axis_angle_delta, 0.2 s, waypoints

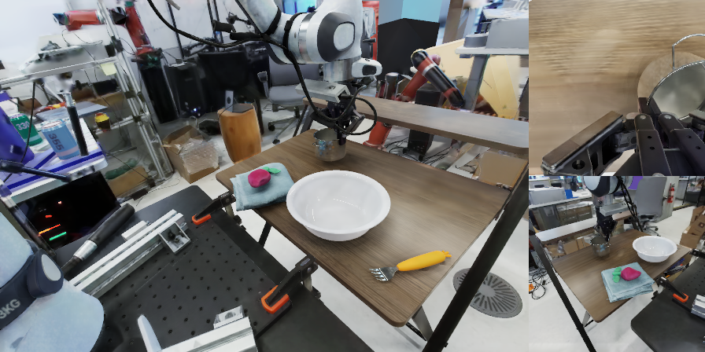R 698 109 87, -1 -1 -100, 2 100 -1, 3. Camera 180 -333 420, 42 73 -53, 81 -57 -15

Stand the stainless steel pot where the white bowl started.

position: 0.2 0.1 0.0; rotation: 0.70 -0.64 0.30 0.4; gripper: 0.0
